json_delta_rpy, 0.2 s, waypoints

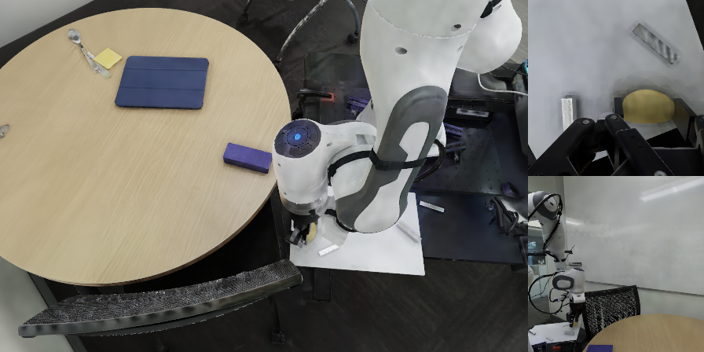R 184 273 62, -16 7 -98, 42 91 0, 50. Camera 268 542 848, 3 -45 -89, -100 -7 0

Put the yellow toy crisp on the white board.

{"arm": {"position": {"x": -0.4, "y": 1.9, "z": -4.8}, "rotation": {"roll": 0.3, "pitch": 0.6, "yaw": -0.1}, "grip": 0.11}}
